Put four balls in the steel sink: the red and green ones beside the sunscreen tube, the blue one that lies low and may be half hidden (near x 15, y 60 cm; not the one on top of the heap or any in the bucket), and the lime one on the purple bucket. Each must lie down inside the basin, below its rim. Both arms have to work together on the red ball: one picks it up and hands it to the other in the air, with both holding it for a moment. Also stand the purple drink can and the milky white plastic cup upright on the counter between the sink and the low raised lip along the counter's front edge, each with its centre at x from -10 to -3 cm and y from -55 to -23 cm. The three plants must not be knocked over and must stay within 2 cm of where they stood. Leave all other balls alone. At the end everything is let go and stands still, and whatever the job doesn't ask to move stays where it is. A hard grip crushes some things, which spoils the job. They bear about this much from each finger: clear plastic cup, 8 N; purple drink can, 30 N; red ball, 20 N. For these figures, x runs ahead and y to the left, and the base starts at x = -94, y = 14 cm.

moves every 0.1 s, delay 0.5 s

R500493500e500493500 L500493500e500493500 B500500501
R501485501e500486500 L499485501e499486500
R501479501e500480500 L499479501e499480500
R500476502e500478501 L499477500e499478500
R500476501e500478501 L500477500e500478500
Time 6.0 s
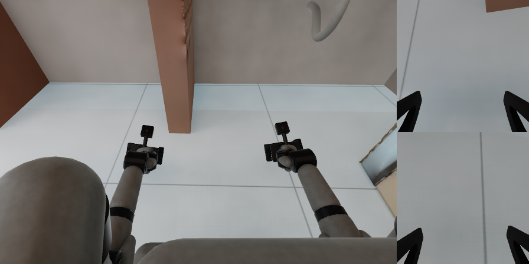C545 R580656384512565575598479503089e572602266 L444658383488568573598520497089e453602266

R501476501e500478500 L500477501e500478500
R500476502e500478501 L500478501e500478500
R500477501e500478501 L500477500e500478500
R500476501e500477501 L500478500e500478500
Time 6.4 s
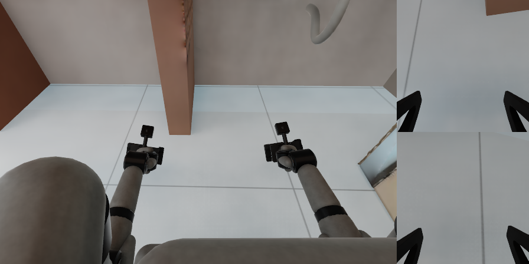C545 R585656382511565575598479503089e577603264 L448658380488568573598520498089e458603264

R500476502e500477501 L500477500e500478500
R500476502e500478501 L500477501e499478500
R500476501e500478500 L500477500e499478500
R501476501e500478500 L500477500e500478500
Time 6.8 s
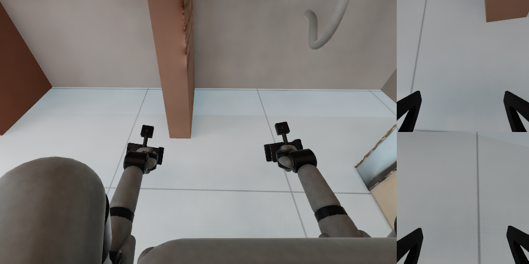C545 R583655384512565575598479503089e574603267 L446658383489568573598520497089e455603267

R501476501e500477501 L500477500e500478500
R500477501e500478501 L500477501e500478501
R500477501e500478501 L500477501e500478501
R500476501e500478501 L500477501e500478500
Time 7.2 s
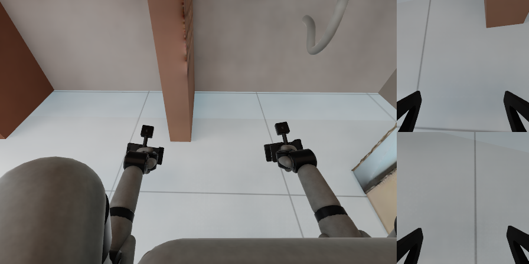C545 R582656382511565575598479504089e574603264 L446658380488568573598520498089e455603263

R500476502e500478501 L500477500e500478500
R500476501e500478501 L500477500e499478500
R500476501e500478500 L499478500e499478500
R500476501e500477501 L500477501e500478501
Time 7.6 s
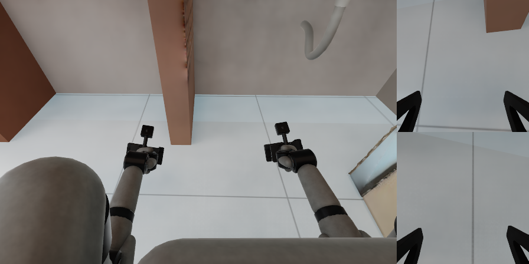C545 R584655384511565575598479503089e576602266 L448657382488568573598520497089e457602266

R500477501e500477501 L500477501e500478500
R501477501e500478500 L500477501e500478500
R501476501e500478501 L500478500e500478500
R500476501e500478501 L500478500e500478500
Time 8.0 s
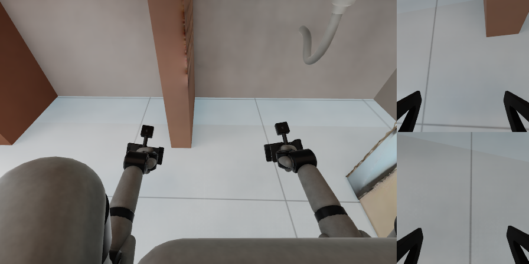C545 R583656383512565575598479503089e574604265 L446658382488568573598520497089e455603265

R500476501e500477501 L500477500e499478500
R500477501e500478501 L499477500e499478500
R500477501e500478501 L499477500e500478500
R500477501e500478501 L500478501e500478500
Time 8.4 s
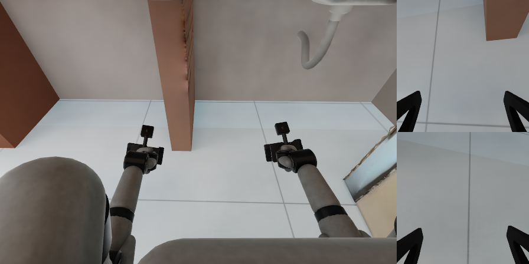C545 R582656383511565575598479504089e574603265 L446658381488568573598520498089e455603265

R500476501e500478501 L501477501e500478501
R500476501e500478500 L500477500e500478500
R500476501e500477501 L500478500e500478500
R500477501e500477501 L500477501e500478500
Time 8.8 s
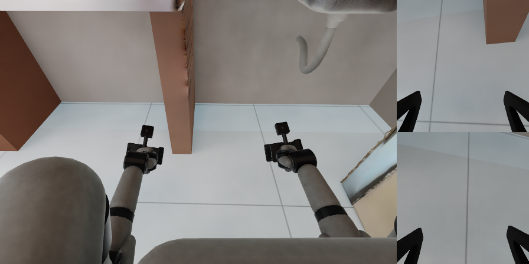C545 R582656382511565575598479503089e574603264 L446658381488568573598520497089e455603264

R501477501e500478501 L499477500e499478500
R501476501e500478501 L500478500e499478500
R500476501e500478501 L500478500e500478500
R500477501e500478501 L500477501e500478500
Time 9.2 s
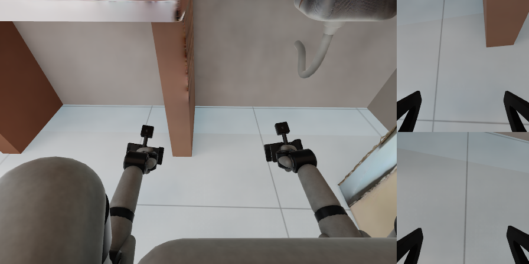C544 R583655388511565575598479504089e575603270 L446657386488568572598520498089e456602270

R500477501e500478501 L500477500e500478500
R500476501e500478501 L500477500e500478500
R500476501e500477501 L500477501e500478500
R500477501e500478501 L500477501e500478500
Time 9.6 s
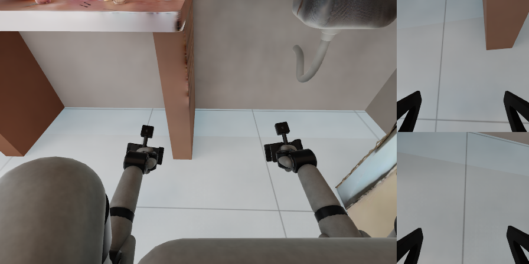C544 R580653389510565575598479506089e575600271 L444655384486568572598520500089e456600268

R500477501e500478501 L499477500e499478500
R500476501e500478501 L499478500e499478500
R500476501e500477501 L500477500e500478500
R500477501e500477501 L500477501e500478500
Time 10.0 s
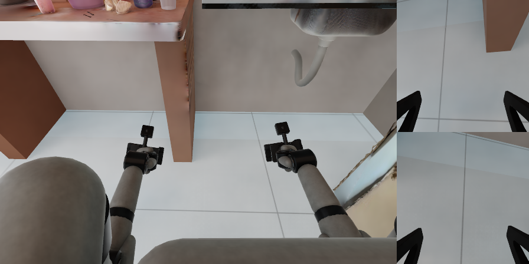C545 R581657383511565575598479504089e573605265 L445659381488568572598520498089e454604265

R501477501e500478501 L500477501e500478500
R501476501e500478501 L500477500e500478500
R500476501e500478501 L500478500e500478500
R500476501e500478501 L500477500e499478500
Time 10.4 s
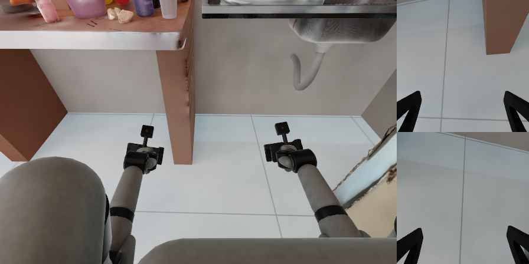C545 R583656381511565575598479503089e575604263 L446659379488568573598520498089e456604263

R500477501e500478501 L500477500e499478500
R500477501e500478501 L500477501e500478500
R500476501e500478501 L500478501e500478500
R500476501e500478501 L500477500e500478500
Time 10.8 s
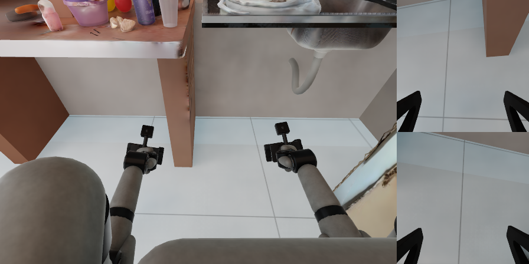C544 R582651384511565575598479504089e575599266 L446654381488568572598520498089e456599265

R501477501e500477501 L499478500e500478500
R501476501e500477501 L500477501e500478500
R500476502e500478501 L500477500e499478500
R500477501e500478501 L500478500e499478500
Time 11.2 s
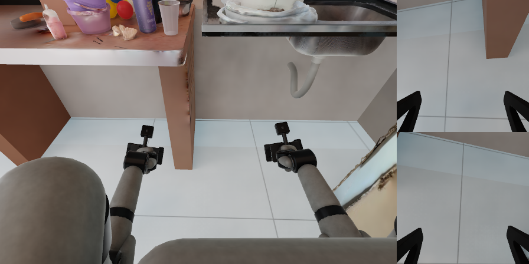C545 R585655384512565575598479503089e575603266 L448657383489568573598520497089e456603267

R500482501e500484500 L500484500e500484500
R500489501e500491500 L500490501e500491500
R500495501e500496501 L500496501e500496500
R500497501e500497501 L500498500e500498500
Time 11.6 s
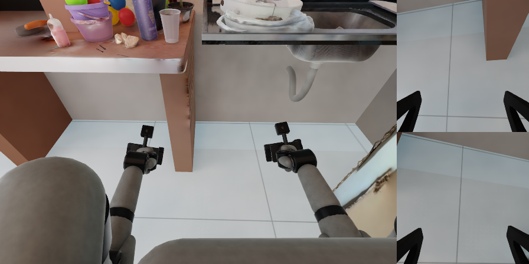C545 R583654385511565575598479504089e575602267 L447657383488568572598520498089e456602267

R500498501e500497501 L500498500e500498500
R501498500e500498500 L500498500e500498500
L500498500
L500498500
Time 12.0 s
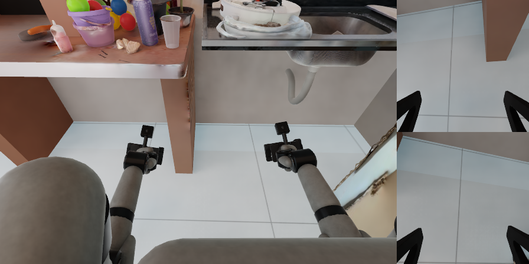C545 R581658383511565575598479503089e573606265 L445661381488568572598520498089e454606265

R500498501 L500498500
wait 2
R500492500e500492500 L500492500e500492500
R500485500e500485500 L500485500e500485500
R500479500e500480500 L500479500e500479500
R500478500e500478500 L500478500e500478500
R500478500e500478500 L500478500e500478500
R500478500e500478500 L500479500e500478500
R500478500e500478500 L500479499e500478500
R500477501e500478500 L500479499e500478500
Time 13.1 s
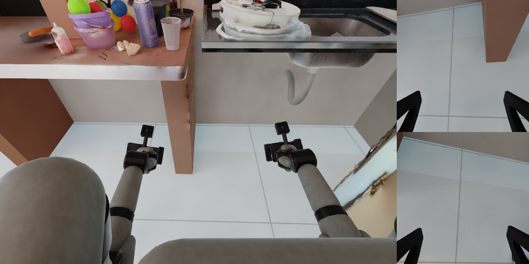C545 R581658383511565575598479503089e573605265 L445660381488568573598520498089e454605265

R500477501e500478500 L500479499e500478500
R500478500e500478500 L500478500e500478500
R500478500e500478500 L500478500e500478500
R500478500e500478500 L500478500e500478500
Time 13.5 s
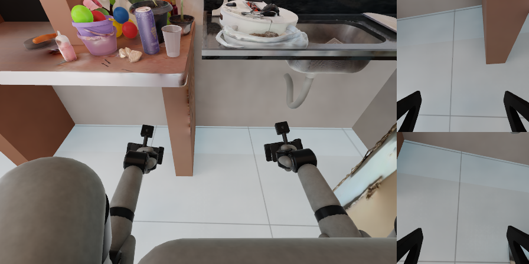C545 R583653384511565575598479503089e575601266 L446655382488568573598520498089e456601266

R500478500e500478500 L500478500e500478500
R500478500e500478500 L500478500e500478500
R500478500e500478500 L500478500e500478500
R500478500e500478500 L500479500e500478500
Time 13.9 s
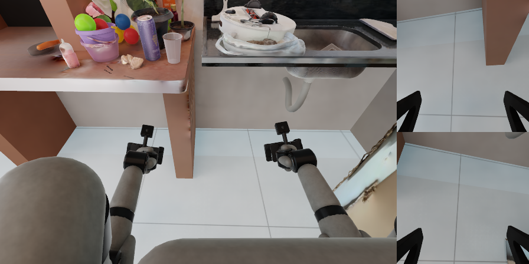C544 R578655389512565575598479503089e569603271 L441657388489568573598520497089e450602272

R500478500e500478500 L500479500e500478500
R500478500e500478500 L500479500e500478500
R500478500e500478500 L500478500e500478500
R500478500e500478500 L500478500e500478500
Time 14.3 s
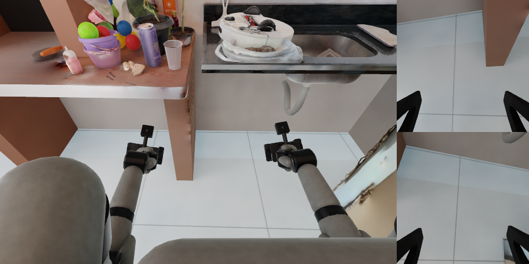C545 R581655384511565575598479503089e573602266 L444657382488568573598520498089e454602266

R500478500e500478500 L500478500e500478500
R500478500e500478500 L500479500e500478500
R500478500e500478500 L500479500e500478500
R500478500e500478500 L500478500e500478500
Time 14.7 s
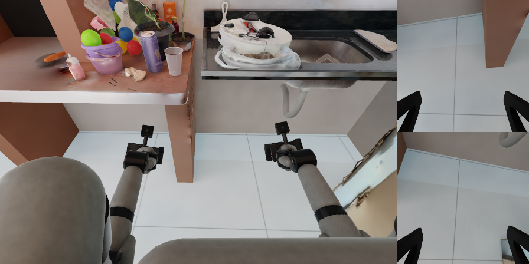C545 R580651382511565575598479503089e572599264 L444654380488568573598520498089e453599264

R500478500e500478500 L500478500e500478500
R500478500e500478500 L500478500e500478500
R500478500e500478500 L500478500e500478500
R500478500e500478500 L500478500e500478500
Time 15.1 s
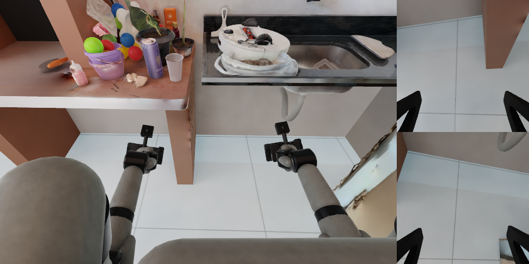C545 R584657384511565575598479504089e576605266 L448659382488568572598520498089e457605266

R500478500e500478500 L500479500e500478500
R500478500e500478500 L500479500e500478500
R500478500e500478500 L500478500e500478500
R500478500e500478500 L500477500e500478500
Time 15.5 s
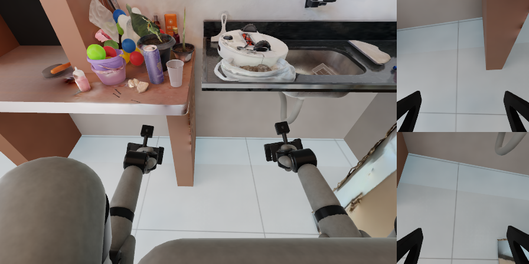C545 R580658386511565575598479503089e571606268 L443661384488568573598520497089e452606268

R500478500e500478500 L500478500e500478500
R500478500e500478500 L500479500e500478500
R500483500e500483500 L500484500e500483500
R500490500e500490500 L500490500e500490500
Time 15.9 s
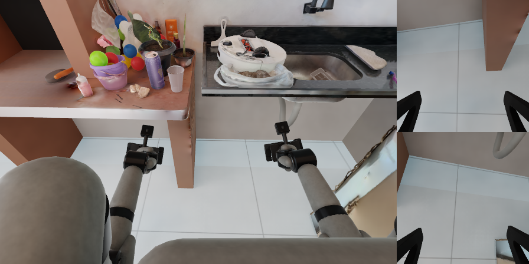C544 R583652389511565575598479504089e576600271 L447655385488568572598520498089e457600269

R499497500e499495500 L500496499e500495500
Re499497500 Le501497500
Re499497500 Le501497500
Re499497500 Le501497501
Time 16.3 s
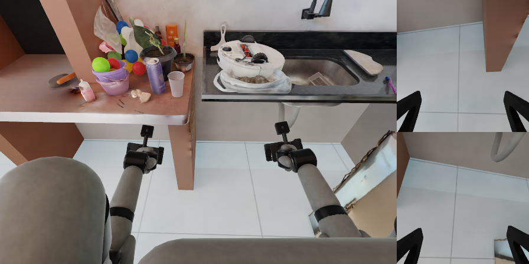C545 R582653385512565575598479503089e573603267 L446656384489568573598520497089e454603267

hold
hold
hold
hold
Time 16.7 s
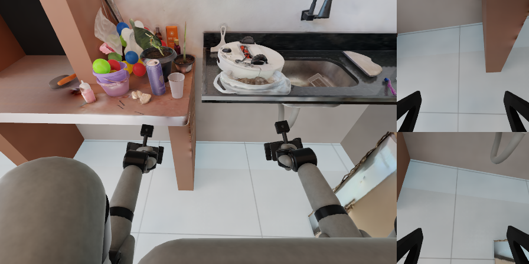C545 R582654385512565576598479503089e573603267 L446657384489568573598520497089e453603267

hold
R488495498500498501500 L493491498501503499500
R477491497500496501500 L486482496503507497500
R457483497501492502500 L474471491504511495500
R447481494501490503500 L464465486504513496500
R441477492501489504500 L461457484504514496500
R440477491501489504500 L464454483504514495500
R440475490501489503500e488503496 L464453483504514495500
R440475490501490503500e486503498 L466454482503514496500
R438474490501490504500 L468453482503513496500
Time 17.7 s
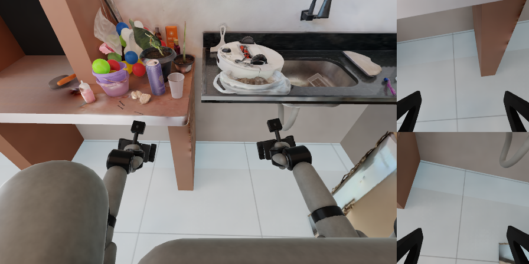C545 R570650384504565576598482510089e573604265 L440648382501565576598515487089e445601262

R438472490502489505500 L469451482503512496500
R442470491502490504500 L471451482502512496500
R442468491502490503500 L471451481501511496500
R441466490503490503500 L469451481501510496500
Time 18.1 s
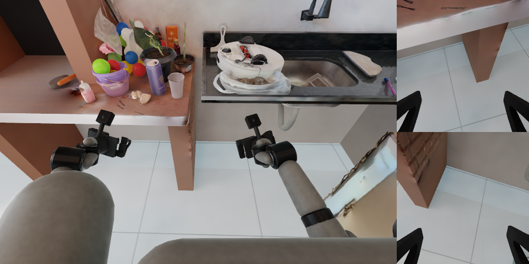C545 R543640380488564576595486527089e570605264 L422626375522558578594508467089e430593252

R443466490503490504500 L470450481502510497500
R443467490503490504500 L472449481502510497500
R442466489503490504500 L473447481502510497500
R442467488502490503500e474494512 L475451483501509497500
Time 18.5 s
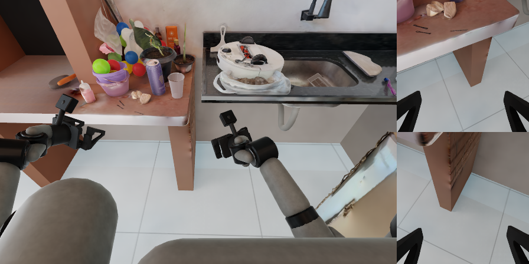C545 R516631374471563572590493543089e565605265 L410605368538553575588504452089e421586248

R444469487502490503500e472493512 L477451485502508498500
R440467485502489504500 L484462489502506499500
R441467485502489504500 L489473492502504499500
R442467486502489504500 L496486496501503499500
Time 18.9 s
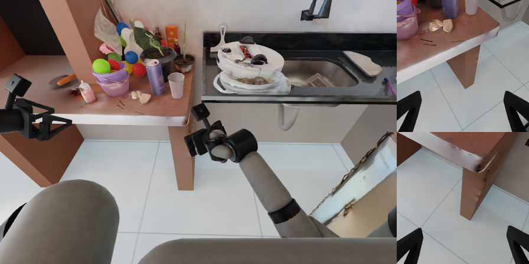C545 R492619369456558568583497556089e558604270 L398586360551550570581500441089e416577248

R443466485502489504500 L498493498e496490497
R445468483502490503500 L500495498e496490495
R449469484502491503500 L498497498
R462477488501493503500 L496498499
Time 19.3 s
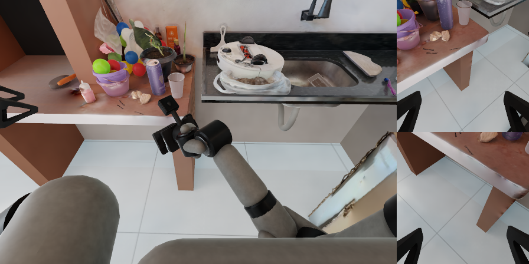C545 R468608362444555562574499568089e548601275 L391572356558547566576499434089e412570250

R474482492501495503500 L497497499
R487489496501497502500 L498498499
R493493498 L499498500
R497495500 L500498500
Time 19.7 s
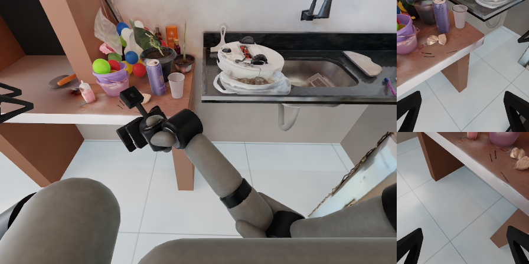C545 R449598357435552555565500576089e539596280 L391571355559547565574499433089e411568250

R497495500
R497495500
R497496500
R498497500
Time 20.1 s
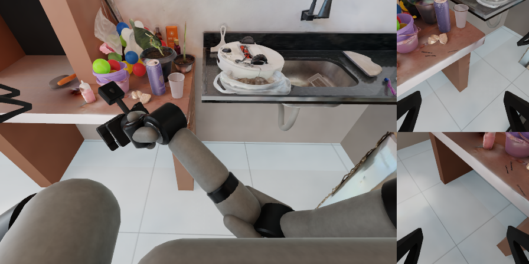C545 R441594354431551552560501580089e535593282 L391570355559547566575500433089e411568249

R499497500
R499498500
R499498500
hold
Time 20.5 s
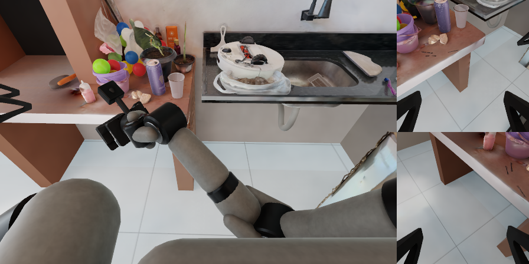C545 R441593354431550552560501580089e535593282 L391570355559547566575500433089e411568249

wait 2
B505499500
B510497500
B515496499
B518495499
B519495499
B519495500
B519495500
B518495500
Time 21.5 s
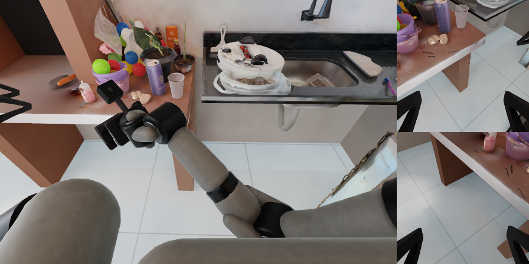C545 R440593355430550552560501580089e535593283 L391570356559546566575500433089e411568250

B518494499
B518494499
B519494499
B519495500
